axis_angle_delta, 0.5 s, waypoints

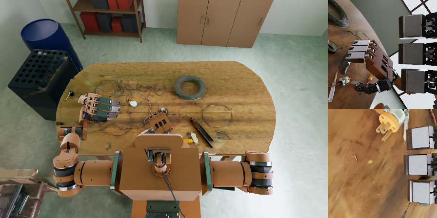R 414 64 37, -3 -6 -100, -91 40 0, 43, tips -136 -52 131, -143 -102 129, -119 -129 128, -97 -155 115. L 387 312 275, 15 -63 -77, 25 -73 64, 35, tips -135 63 125, -133 105 123, -108 131 123, -81 152 113. Camera -196 -31 1283, 53 3 -85, 1 -100 -3

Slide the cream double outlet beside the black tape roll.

right position: -0.3 -1.6 4.7; rotation: 0.49 -0.05 0.87 2.9; gripper: 4.8; thumb: 0.0 0.1 0.1; index: -0.6 -0.5 0.1; middle: -0.6 -0.6 0.1; ring: -0.6 -0.5 0.1
left position: 0.0 0.0 0.0; gripper: 3.4; thumb: 0.0 0.1 0.0; index: 0.0 0.0 0.0; middle: 0.0 0.0 0.0; ring: 0.0 0.0 0.0
